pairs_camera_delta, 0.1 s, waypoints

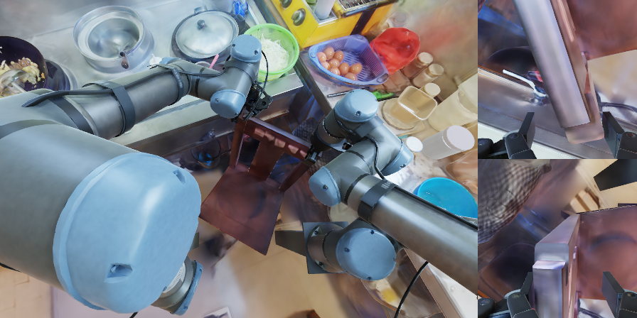R 252 -21 733, -2 31 95, -47 84 -29, 65. L 12 -167 779, -2 32 95, -72 66 -23, 65. Camera 765, 2 -32 -95

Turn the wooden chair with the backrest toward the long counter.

R: position x=+3 y=+3 z=-1 rotation rx=-0.1 ry=+0.0 rz=-0.1 grip=-1 | L: position x=+6 y=-1 z=+1 rotation rx=-0.1 ry=+0.5 rz=+0.8 grip=-1
